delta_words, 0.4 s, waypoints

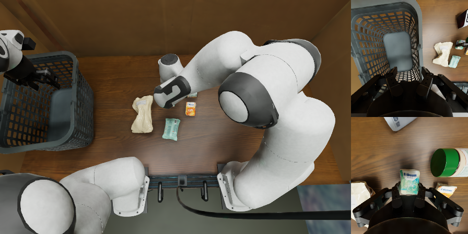R -28 870 403, -1 100 -9, 100 1 -4, 46. L -478 552 313, 0 100 -1, 100 0 4, 72. Camera 907, 0 94 33, 100 0 0

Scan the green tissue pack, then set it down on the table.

R left 3 up 116 away 88 tipaway 4 ccw 1 tipright 1 close 13 L right 0 tipaway 0 open 1
